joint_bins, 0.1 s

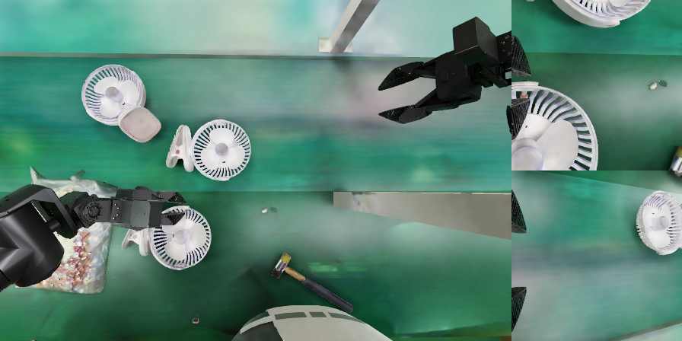R joints -39 -46 32 -100 2 37 88, 465 -195 194, -3 55 -84, 100 -4 -6, 51. L joints 99 92 55 -119 21 5 -37, 235 253 51, -5 -54 -84, -100 7 2, 20. Camera 278 92 782, 7 -3 -100, 0 -100 3

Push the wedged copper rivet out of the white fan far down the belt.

128 128 128 128 128 128 128 144 128 128 128 128 128 128 128 52
